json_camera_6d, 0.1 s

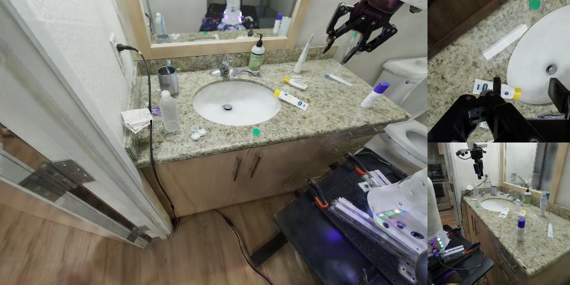R 334 -241 468, -21 50 84, -90 -43 3, 58. Camera 495, 3 -63 -78
{"arm": {"position": [0.334, -0.241, 0.468], "rotation": [-0.383, 0.753, -0.535, -0.901, -0.433, 0.034], "gripper": 0.058}}

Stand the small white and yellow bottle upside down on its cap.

{"arm": {"position": [0.350, -0.254, 0.513], "rotation": [-0.594, 0.606, -0.530, -0.766, -0.627, 0.141], "gripper": 0.058}}
